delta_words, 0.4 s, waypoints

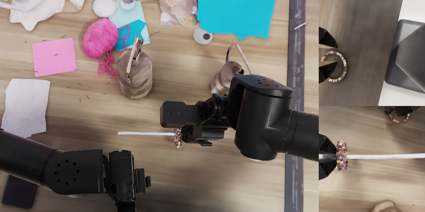R 70 895 205, -31 95 -2, -5 0 100, 7. L -72 952 80, -1 100 0, -100 -1 -8, 24. Camera 974, 0 96 30, 100 0 0

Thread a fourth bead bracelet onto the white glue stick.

R right 0 cw 1 close 7 L left 2 down 8 away 2 tipright 1 close 13
